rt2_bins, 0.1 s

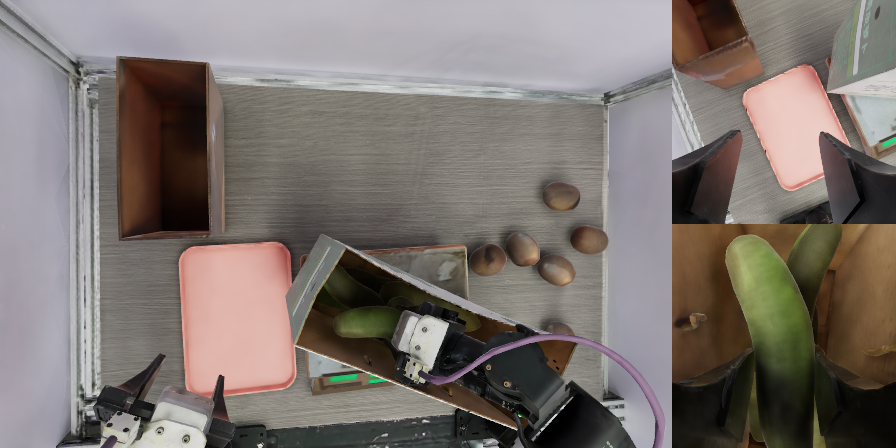R 303 23 295, 25 68 -69, 93 -38 -3, 45. L 283 290 381, 71 -29 -64, -38 -93 0, 65. Camera 455 204 852, -1 -17 -99, 0 -99 17

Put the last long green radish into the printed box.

0 128 129 126 127 128 128 254 128 128 128 128 128 128 66
